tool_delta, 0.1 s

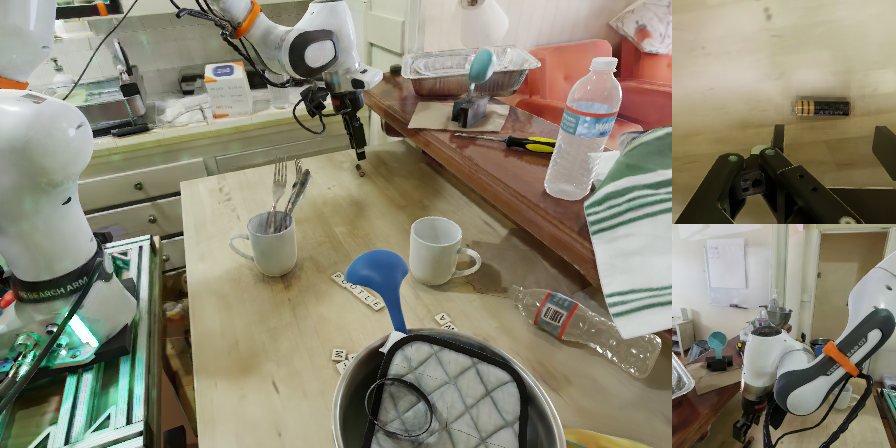R 36 434 941, 17 98 3, -18 0 98, 68. Camera 496, -3 57 82, 100 5 0

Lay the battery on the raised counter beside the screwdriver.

R503502526500500500500
